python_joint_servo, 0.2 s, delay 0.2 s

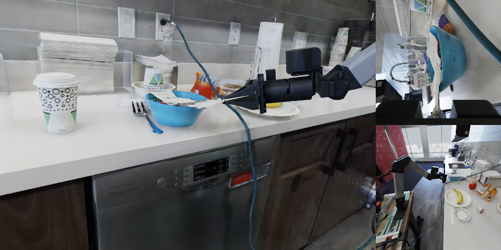R joints 30 107 61 32 1 90, 455 305 94, 85 46 -25, -22 -12 -97, 7. Camera 133 801 234, 63 -70 -35, -72 -69 8
arm.servo_j([0.519, 1.866, 1.059, 0.554, 0.026, 1.573])
arm.gripper.move(0.007)

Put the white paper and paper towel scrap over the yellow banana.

arm.servo_j([0.542, 1.787, 0.970, 0.577, 0.040, 1.578])
arm.gripper.move(0.000)
